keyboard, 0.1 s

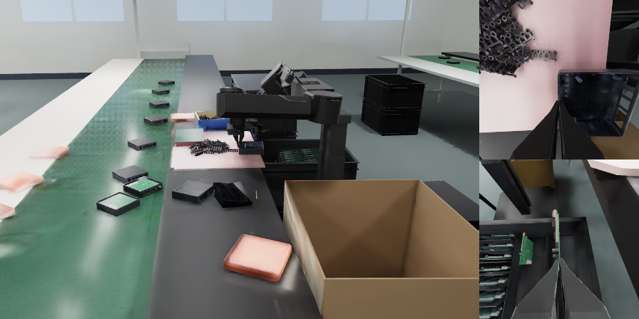R 80 723 2288, 1 71 -71, -100 -1 -2, 2. L -4 584 1793, 0 99 14, 100 0 1, 2. Camera 650, 0 34 94, 100 0 0

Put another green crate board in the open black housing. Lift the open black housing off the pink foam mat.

R> r2 x2 L> r1 x2
